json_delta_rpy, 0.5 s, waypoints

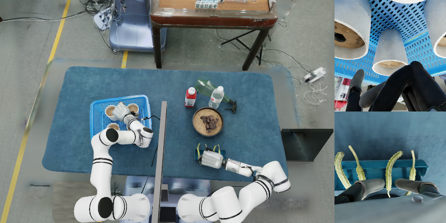R 269 -226 54, 40 7 -92, 1 100 8, 17, tips -5 100 114, -19 112 145, -21 81 87, -36 80 73, -52 81 66. L 514 208 112, 51 -35 -79, 58 82 0, 93, tips 6 67 143, 15 152 147, 23 71 93, 31 80 72, 46 87 62. Camera 16 -29 1314, 38 2 -93, 1 -100 -2

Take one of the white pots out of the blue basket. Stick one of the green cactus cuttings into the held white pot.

{"right": {"position": {"x": -0.9, "y": -0.3, "z": -8.9}, "rotation": {"roll": 0.1, "pitch": 0.1, "yaw": 0.0}, "grip": 0.15}, "left": {"position": {"x": 0.7, "y": 1.1, "z": -13.9}, "rotation": {"roll": -0.1, "pitch": 0.0, "yaw": -0.1}, "grip": 0.95, "thumb": {"thumb_x": 0.0, "thumb_y": -0.1, "thumb_z": 0.1}, "index": {"index_x": 0.0, "index_y": 0.2, "index_z": 0.0}}}
